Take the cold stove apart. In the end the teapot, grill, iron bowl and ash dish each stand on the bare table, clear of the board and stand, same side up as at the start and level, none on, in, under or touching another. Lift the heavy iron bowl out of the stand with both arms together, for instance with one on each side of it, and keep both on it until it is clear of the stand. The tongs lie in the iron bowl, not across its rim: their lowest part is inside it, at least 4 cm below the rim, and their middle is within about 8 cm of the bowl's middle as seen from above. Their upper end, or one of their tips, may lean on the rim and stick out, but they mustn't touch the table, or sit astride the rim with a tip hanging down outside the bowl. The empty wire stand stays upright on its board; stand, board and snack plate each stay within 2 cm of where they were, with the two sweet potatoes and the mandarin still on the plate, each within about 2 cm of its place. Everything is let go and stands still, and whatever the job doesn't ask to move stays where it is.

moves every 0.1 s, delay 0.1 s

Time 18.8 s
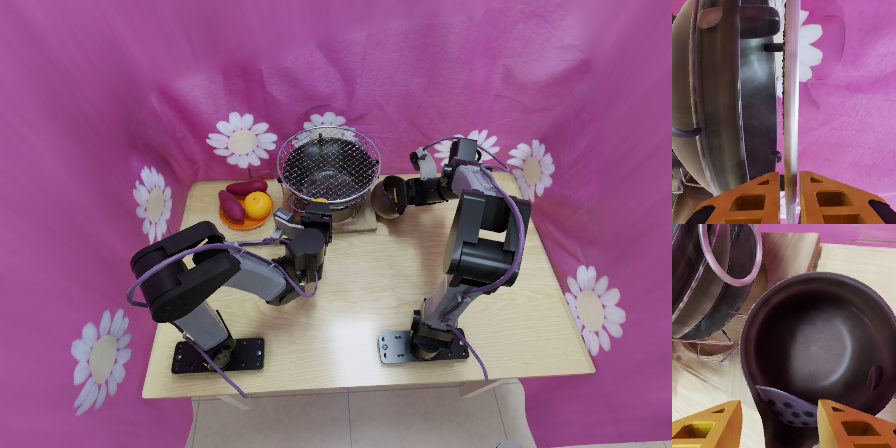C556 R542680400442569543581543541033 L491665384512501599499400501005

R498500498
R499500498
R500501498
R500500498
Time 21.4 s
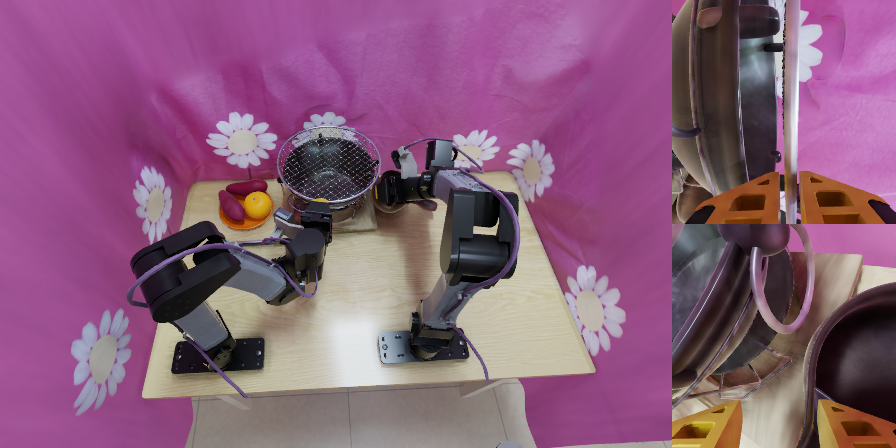C556 R530682404437564544577546544033 L491665385512501599499400501005

R502508508503503497500
R504506508503503497500
R505507507503503497500
R506506506502503497500
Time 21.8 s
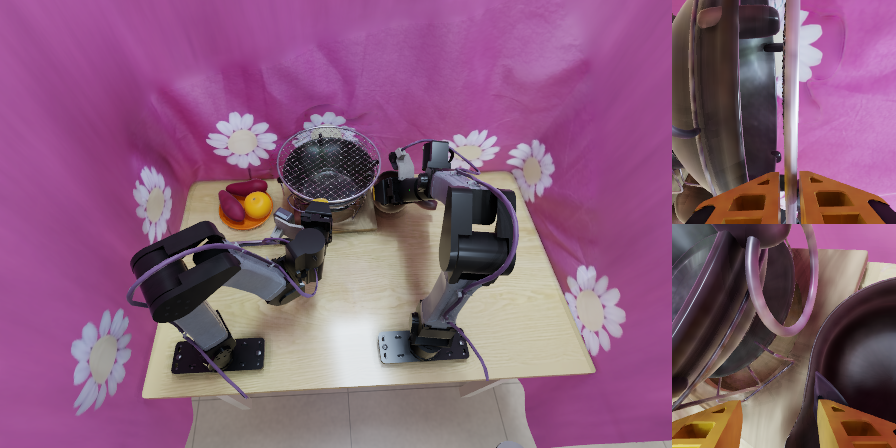C556 R529683405437564544577546544033 L491665385512501599499400501005

R506506505502503497500
R506507505502502496500
R506507505502502496500
R505506504501502497500
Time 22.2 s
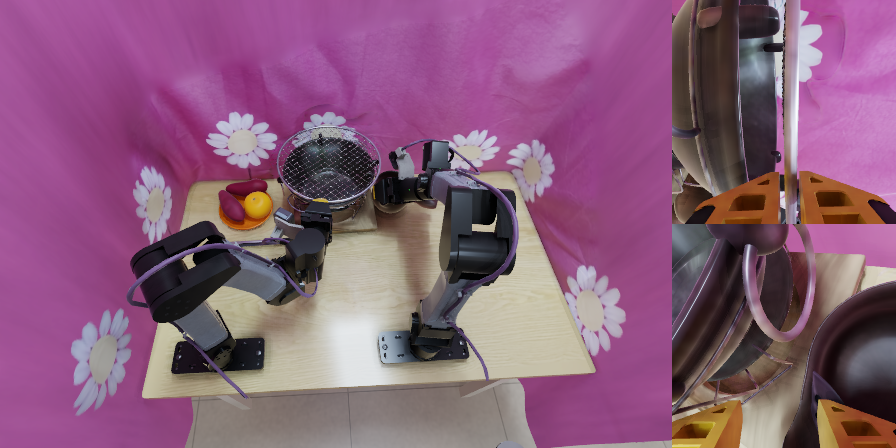C556 R529683405438564545578545544033 L491665385512501599499400501005

R505506502500502497500
R504506501
R503506500
R502505499
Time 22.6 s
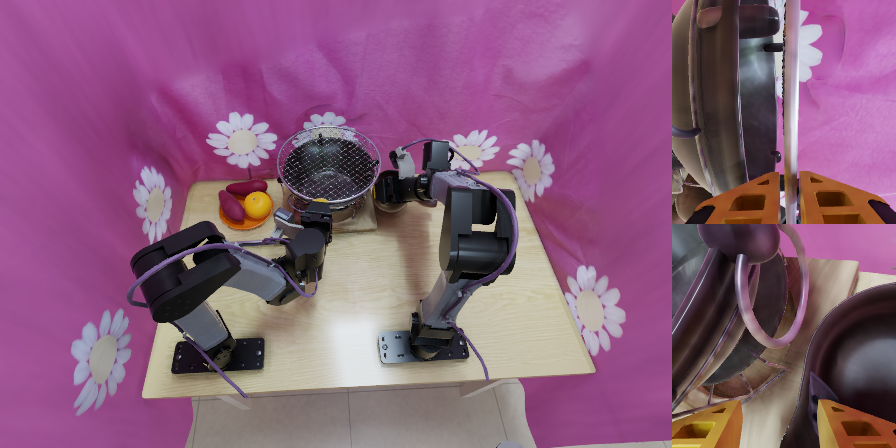C556 R530683406439564547579543544033 L491665385512501599499400501005

R502505498
R501505498
R501505498
R502503497
R503500496
R506495494
R508489492
R510483490
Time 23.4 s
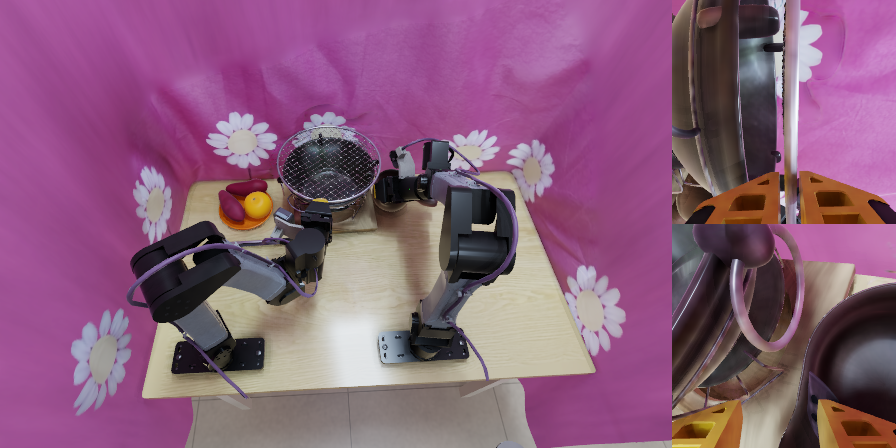C556 R530683407439564548579542544033 L491665385512501599499400501005

R514476490499499499500
R519473495501497496500
R521469500503495493500
R525468509507491489500
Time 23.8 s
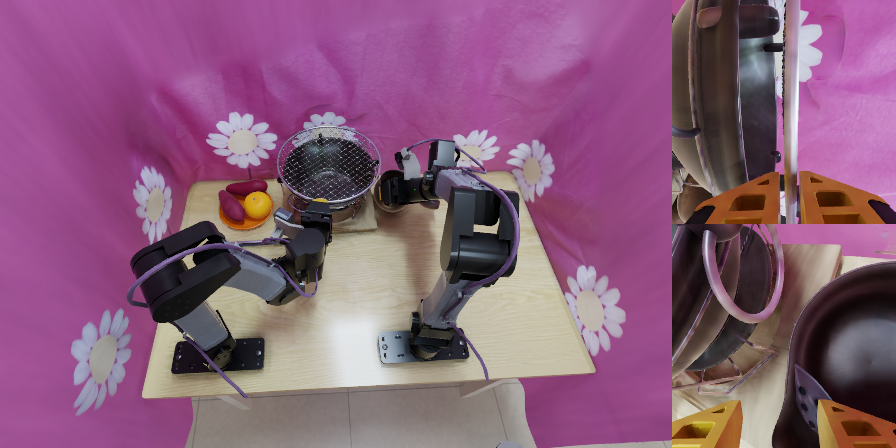C556 R535683405442568545581542541033 L491665385512501599499400501005

R527471514508488486500
R527480517507487484500
R525488516505486484500
R519492515505487485500
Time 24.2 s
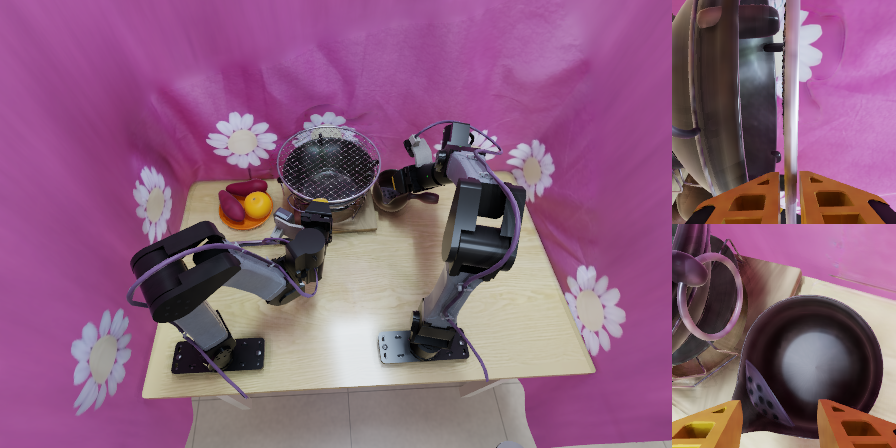C556 R544678411449574545583528548033 L491665385512501599499400501005

R515492515505488487500
R510491513505490490500
R508490512505491492500
R505489511505492494500
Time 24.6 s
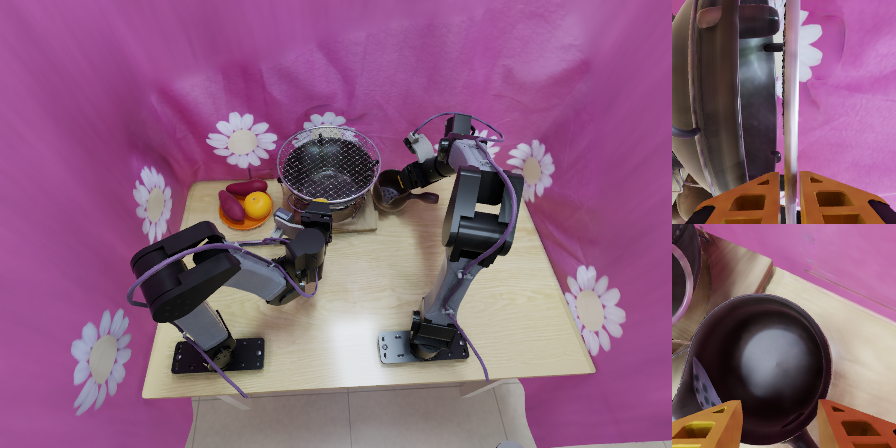C556 R549681415456580541581516556033 L491665385512501599499400501005

R504487511505493495500
R503486511505494496500
R502485510505494497500
R501486510504494497500
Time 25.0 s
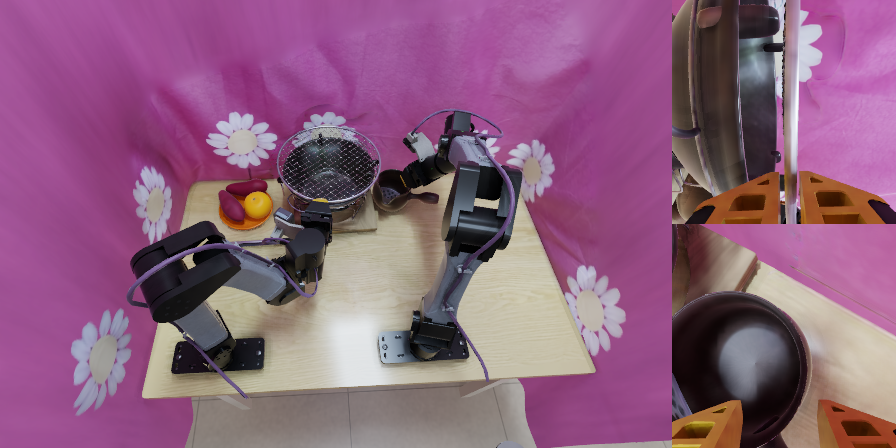C556 R551683418460582541580510559033 L491665385512501599499400501005

R500486510504494497500
R499486508504494498500
R498484505504495500500
R497483503503496501500
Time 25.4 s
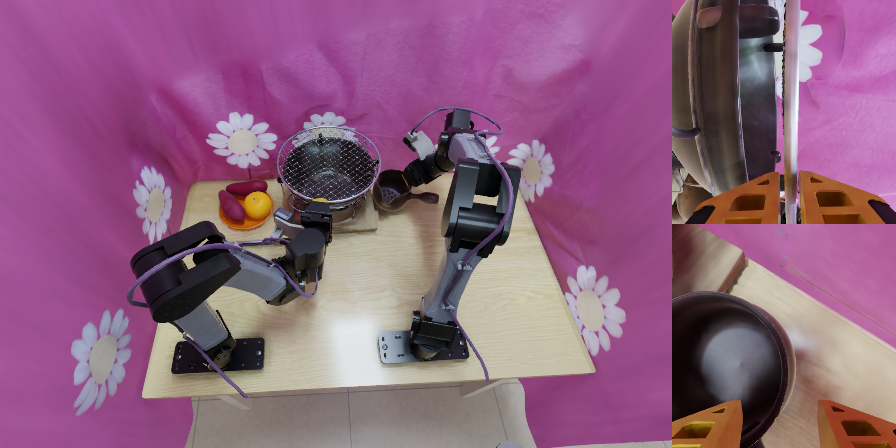C556 R552684420462583541579506561033 L491665385512501599499400501005

R496483503503496502500
R496483503503496502500
R496483503503496502500
R495485502503497502500
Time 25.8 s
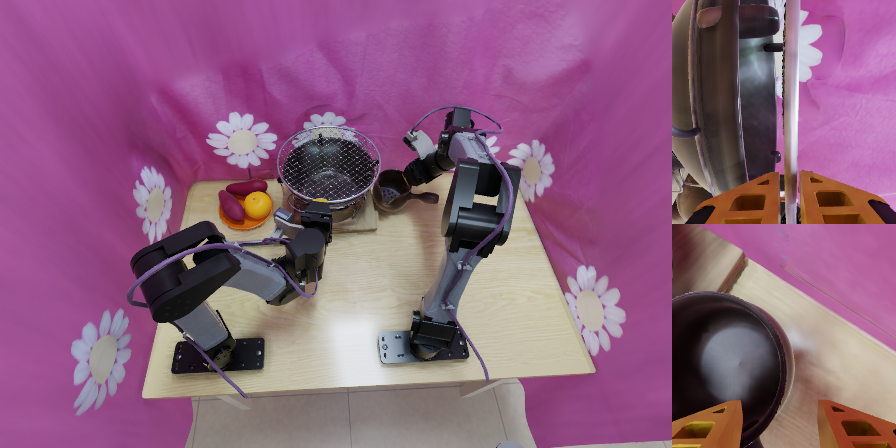C556 R553682420463583541579505562033 L491665385512501599499400501005

R495490500502497502500
R495494499501498503500
R496494499501499503500
R497494501
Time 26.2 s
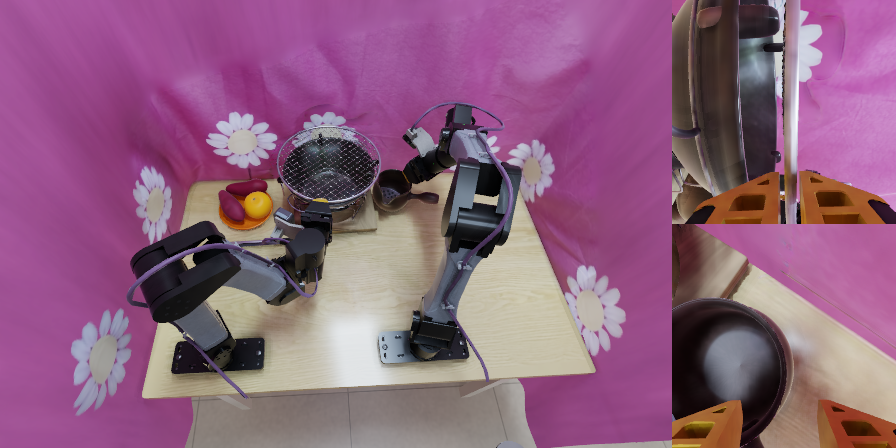C556 R552681420461583540577505563033 L491665385512501599499400501005

R498495501
R499495501
R500496501
R500497501
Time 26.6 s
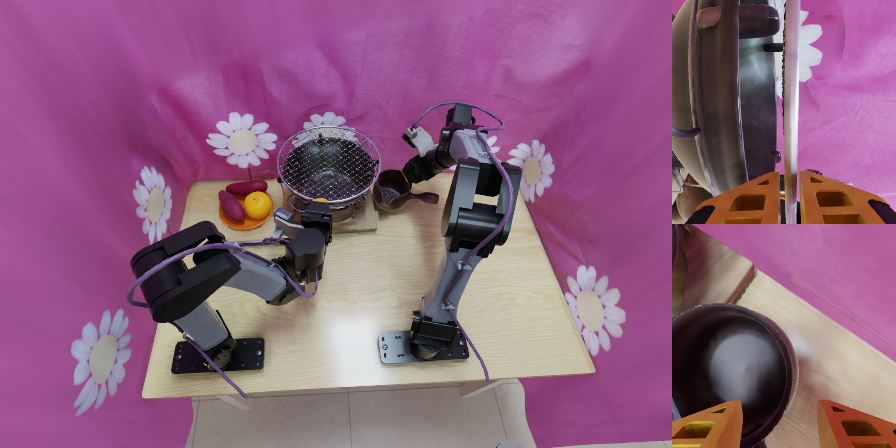C556 R551680420460582540577506564033 L491665385512501599499400501005

R500497501
R501497501
R501497501
R501497501
R500497501
R500497501
R500498501
R501498500
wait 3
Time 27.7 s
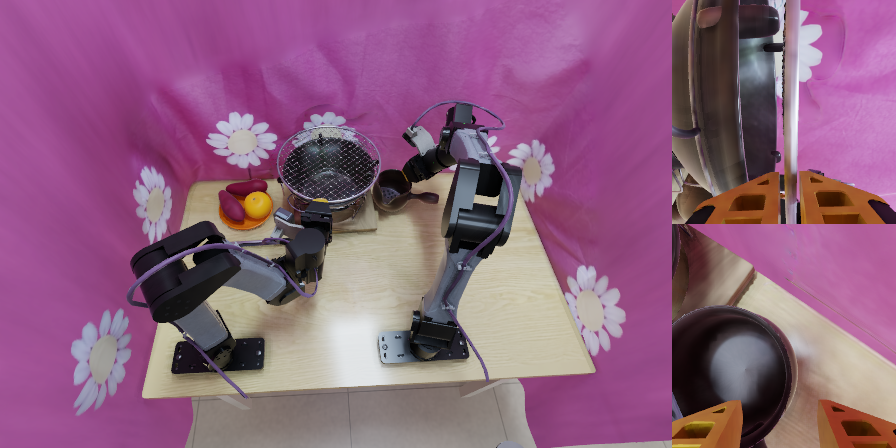C556 R551680420460582541577506564033 L491665385512501599499400501005

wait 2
R499503502500501498500
R498504503501501497500
R497507506503503494500
R496511509505505491500
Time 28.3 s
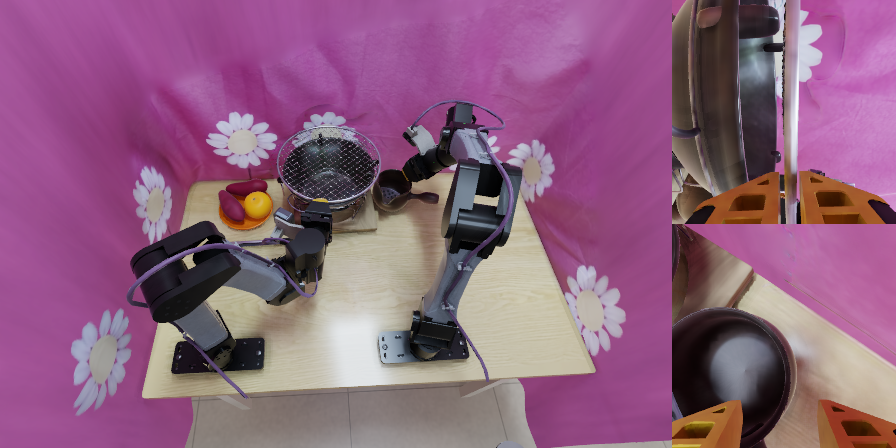C556 R551679421460581543577504563033 L491665385512501599499400501005

R495516509505506489500
R497519510505507489500
R502520510504507491500
R505520509503506492500
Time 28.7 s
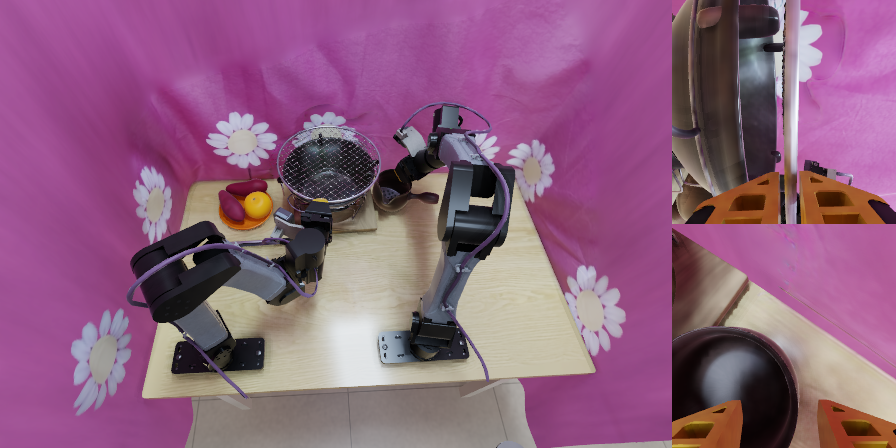C556 R547682423467582546579497562033 L491665385512501599499400501005

R506519507502505494500
R506520505501504495500
R505522502499503496500
R504523501498502496500
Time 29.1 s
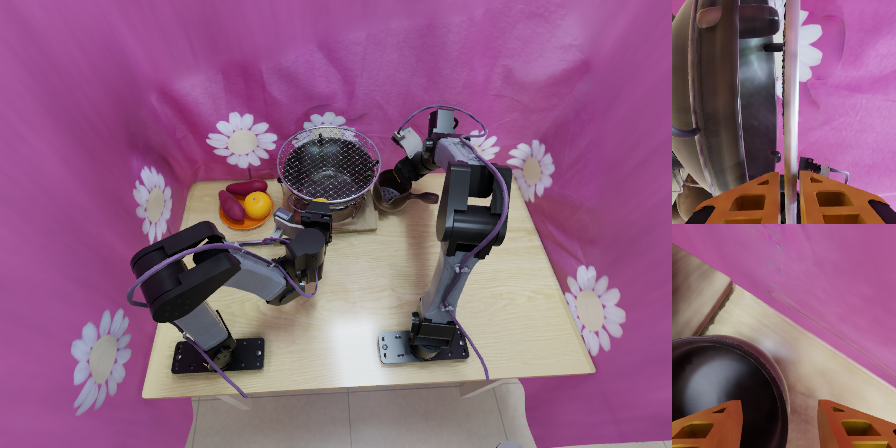C556 R548684425471581550580492559033 L491665385512501599499400501005

R503525501498502497500
R503527500497502497500
R503529499497502497500
R503529499496502497500
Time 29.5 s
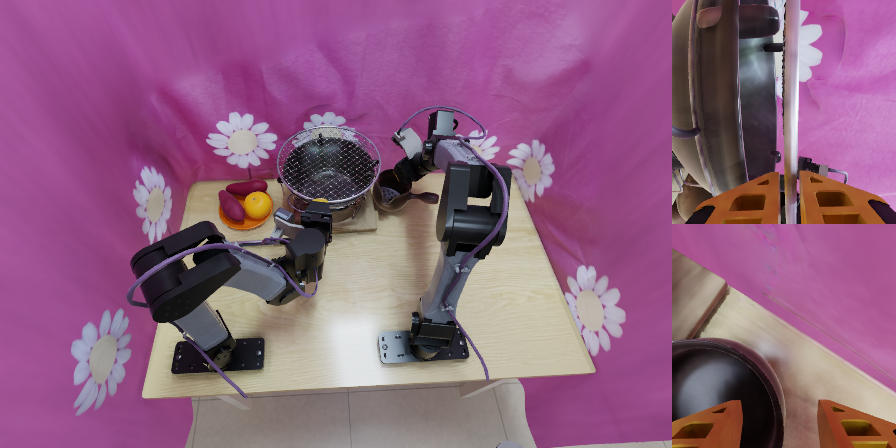C556 R548685426471580552580491559033 L491665385512501599499400501005

R503528499496502497500
R503527498495502497500
R503527498495502497500
R503527497495501497500
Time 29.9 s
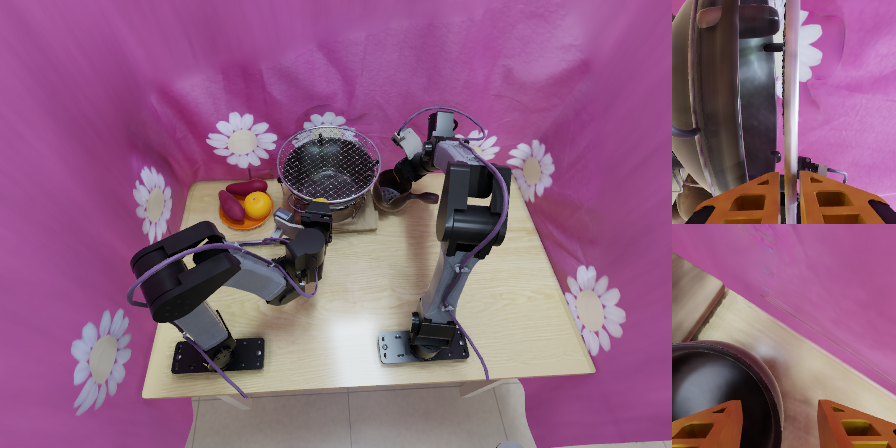C556 R548685426471580553581490558033 L491665385512501599499400501005

R503527497495501497500
R502524496495501497500
R502514498497501498500
R501503500
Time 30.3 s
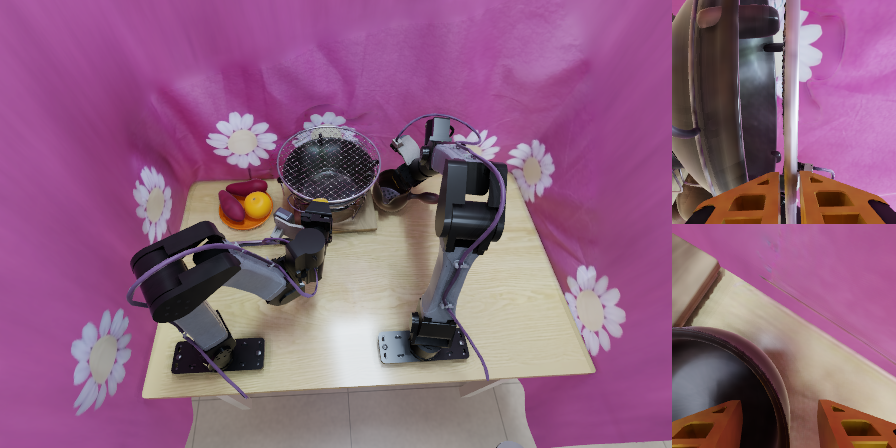C556 R548691425473583549581492558033 L491665385512501599499400501005

R501498502
R501498501
hold
hold
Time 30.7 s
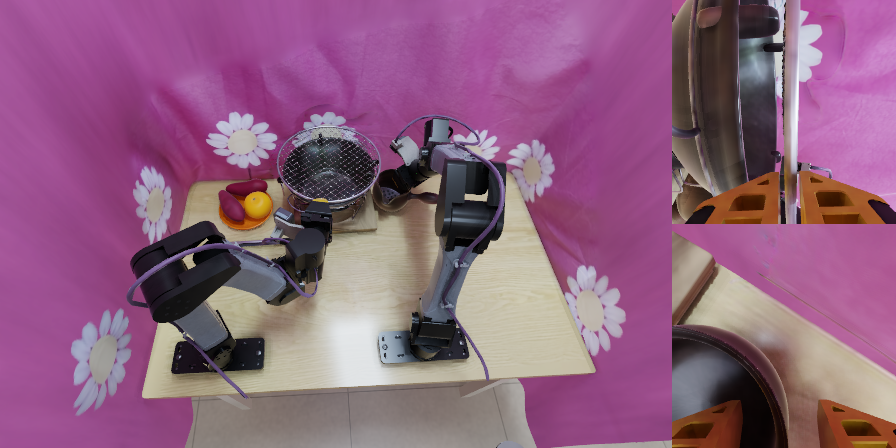C556 R549692425474583549581491558033 L491665385512501599499400501005

R500499500500500500467
R500499500500500500467
R500499500500500500488
R500499500500500500491
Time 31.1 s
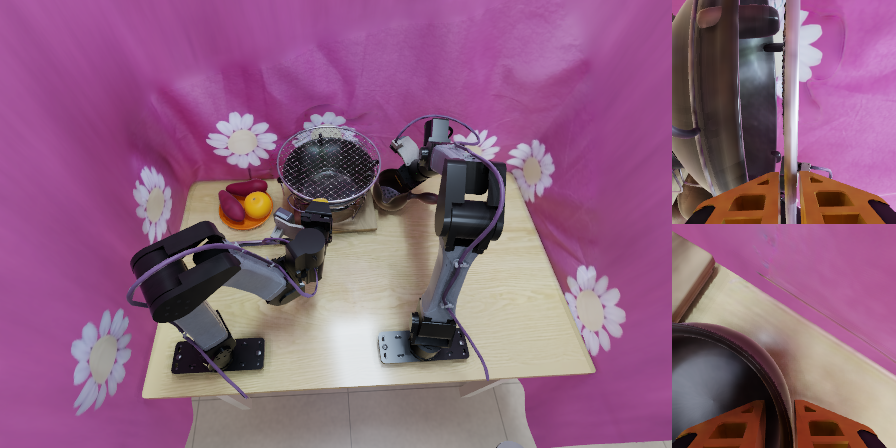C556 R549692425474583549581491558010 L491665385512501599499400501005

R500499500500500500491
R500499500500500500491
R501498499
R503497499
R507493498
R510490497
R514486494
R519482491
R520480489
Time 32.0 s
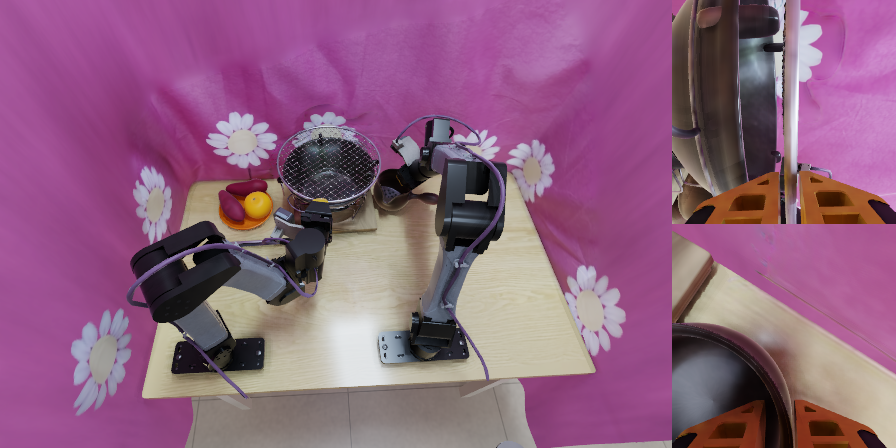C556 R550692425474583549581491557010 L491665385512501599499400501005

R516478489
R510476490502497500491
R507475491503497500491
R505474493504497501491
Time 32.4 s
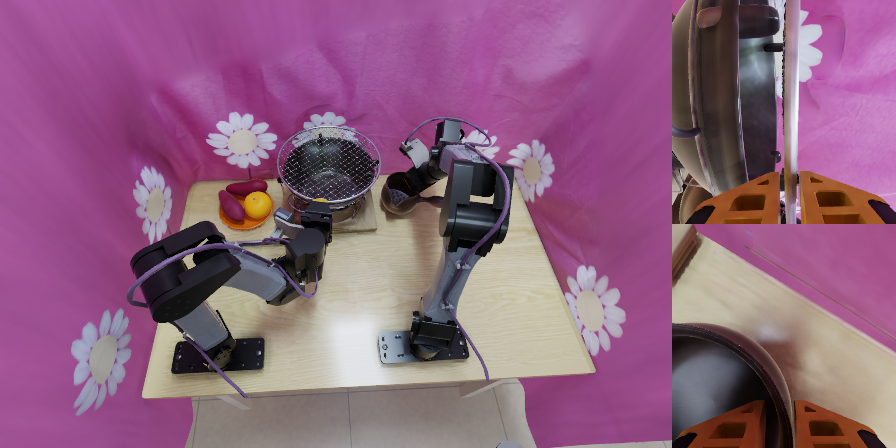C556 R555692422475585546582493557010 L491665385512501599499400501005

R505473494505497501491
R505472494505497501491
R502474496506497501491
R500475497505497502491
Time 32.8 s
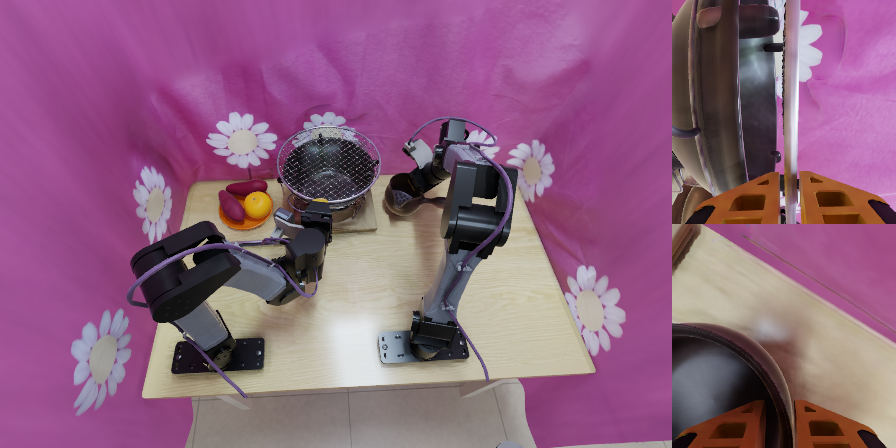C556 R557690420476586546582493557010 L491665385512501599499400501005

R499477498505497502491
R498478498505497502491
R498478499506497502491
R498477500506497502491
